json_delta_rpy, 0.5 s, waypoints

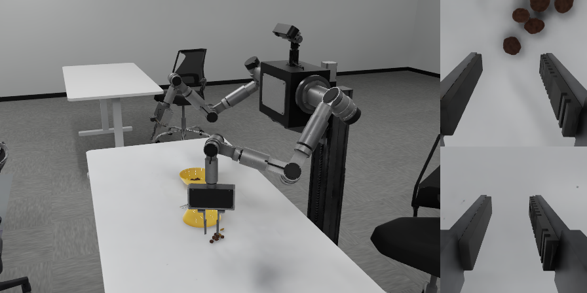R 547 -388 153, 42 0 -91, -1 -100 0, 24. L 503 381 51, 0 0 -100, -93 38 -1, 37. Camera 940 1680 869, -32 -88 -34, -94 34 0

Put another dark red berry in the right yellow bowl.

{"right": {"position": {"x": 0.1, "y": 0.0, "z": 0.0}}, "left": {"position": {"x": -3.1, "y": -2.9, "z": -35.6}, "rotation": {"roll": 0.2, "pitch": 0.0, "yaw": -0.2}, "grip": 0.27}}
